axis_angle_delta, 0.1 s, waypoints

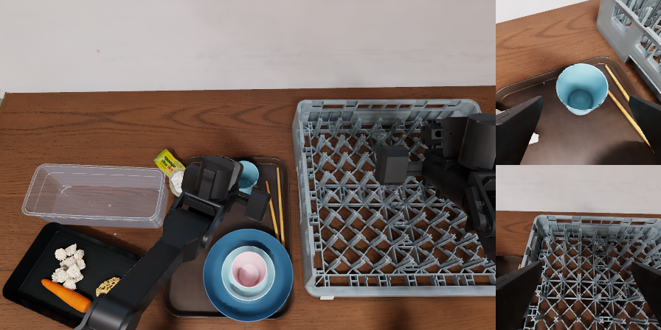R 353 -256 308, 76 -2 -65, -2 -100 1, 86. L 380 73 137, 66 -31 -68, -42 -91 0, 85. Camera 61 57 837, 46 -2 -89, -4 -100 0

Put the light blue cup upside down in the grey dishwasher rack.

right position: 0.0 0.0 0.0; rotation: -0.32 -0.92 -0.22 0.1
left position: 1.4 -0.4 -1.4; rotation: -0.52 -0.72 0.46 0.5; gripper: 8.6
